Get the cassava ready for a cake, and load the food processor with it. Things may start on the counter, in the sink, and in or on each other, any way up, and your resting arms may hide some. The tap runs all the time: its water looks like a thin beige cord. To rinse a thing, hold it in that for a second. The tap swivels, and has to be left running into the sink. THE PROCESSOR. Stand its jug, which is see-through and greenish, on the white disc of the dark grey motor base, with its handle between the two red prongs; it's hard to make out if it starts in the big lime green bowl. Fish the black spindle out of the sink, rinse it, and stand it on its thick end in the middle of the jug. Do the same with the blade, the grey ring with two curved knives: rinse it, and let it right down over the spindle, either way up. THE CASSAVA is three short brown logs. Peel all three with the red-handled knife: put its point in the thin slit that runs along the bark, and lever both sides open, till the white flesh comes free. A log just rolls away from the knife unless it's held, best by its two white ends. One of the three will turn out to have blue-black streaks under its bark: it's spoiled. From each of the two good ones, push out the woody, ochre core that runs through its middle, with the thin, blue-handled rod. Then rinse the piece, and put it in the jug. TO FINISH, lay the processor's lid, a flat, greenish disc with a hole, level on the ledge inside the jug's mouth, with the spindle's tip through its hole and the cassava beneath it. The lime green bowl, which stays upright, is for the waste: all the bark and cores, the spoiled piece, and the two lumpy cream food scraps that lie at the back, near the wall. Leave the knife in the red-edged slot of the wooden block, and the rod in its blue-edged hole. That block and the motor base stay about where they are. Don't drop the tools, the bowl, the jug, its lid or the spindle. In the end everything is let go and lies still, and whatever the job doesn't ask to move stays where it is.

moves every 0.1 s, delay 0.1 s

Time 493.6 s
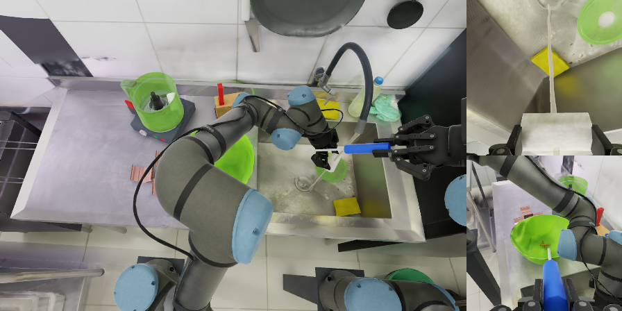C566 R574629310425561524531500595022 L589724341551579466554501584064

hold
L500502500
L500502500
hold
hold
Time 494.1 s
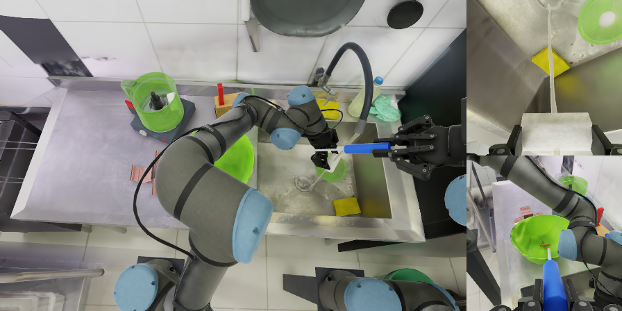C566 R574629310425561524531500595022 L589725341551579466555501584064

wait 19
L489494503501499502490
L477488507501497504490
L456477514501495507490
L445471518501494508490
L436466520502493509490
